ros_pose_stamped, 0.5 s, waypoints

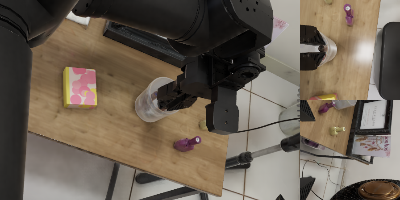R 266 -338 160, 79 21 -58, 26 -96 0, 108. L 396 -47 97, 2 -2 -100, -9 100 -2, 14. Camera 79 241 715, 42 -34 -84, 16 -89 43
right_pose: {position: {x: 0.2664, y: -0.3383, z: 0.1595}, orientation: {x: -0.880, y: -0.119, z: -0.456, w: 0.060}}
right_gripper: {position: 0.1078}
left_pose: {position: {x: 0.3962, y: -0.0467, z: 0.0966}, orientation: {x: -0.045, y: 0.999, z: -0.010, w: 0.008}}
left_gripper: {position: 0.0141}

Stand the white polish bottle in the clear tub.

right_pose: {position: {x: 0.2884, y: -0.2962, z: 0.1427}, orientation: {x: -0.898, y: -0.143, z: -0.411, w: 0.062}}
right_gripper: {position: 0.0679}
left_pose: {position: {x: 0.3962, y: -0.0461, z: 0.0968}, orientation: {x: -0.045, y: 0.999, z: -0.010, w: 0.008}}
left_gripper: {position: 0.0291}
